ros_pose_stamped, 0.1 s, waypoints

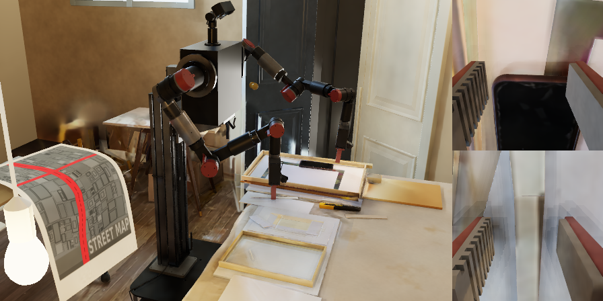R 366 -168 20, 0 0 -100, 27 -96 0, 31. L 565 197 69, -9 0 -100, 9 -100 0, 39. Base. Head 0 58. Camera 797 -1902 853, -32 88 -34, 94 34 0
right_pose: {position: {x: 0.3661, y: -0.1679, z: 0.0196}, orientation: {x: -0.990, y: -0.139, z: 0.000, w: 0.002}}
right_gripper: {position: 0.0312}
left_pose: {position: {x: 0.5654, y: 0.1966, z: 0.0692}, orientation: {x: -0.998, y: -0.047, z: 0.046, w: 0.000}}
left_gripper: {position: 0.0394}
base: {forward: 0.0000, left: 0.0000, turn_left: 0.000}
head: {pan: 0.000, tilt: 1.012}

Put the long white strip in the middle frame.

right_pose: {position: {x: 0.3659, y: -0.1688, z: 0.0157}, orientation: {x: -0.990, y: -0.140, z: 0.004, w: 0.001}}
right_gripper: {position: 0.0310}
left_pose: {position: {x: 0.5651, y: 0.1977, z: 0.0686}, orientation: {x: -0.998, y: -0.048, z: 0.047, w: 0.001}}
left_gripper: {position: 0.0400}
base: {forward: -0.0001, left: -0.0001, turn_left: 0.000}
head: {pan: 0.000, tilt: 0.995}
